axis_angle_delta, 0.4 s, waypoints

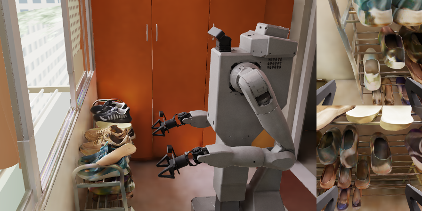R 444 -241 9, 93 0 -38, 0 -100 1, 89. L 450 247 17, 93 0 -36, -1 -100 -3, 89. Base. Camera 572 1604 857, -8 -94 -34, -100 8 0

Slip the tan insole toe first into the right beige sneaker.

base: 0.0 -1.9 0.0
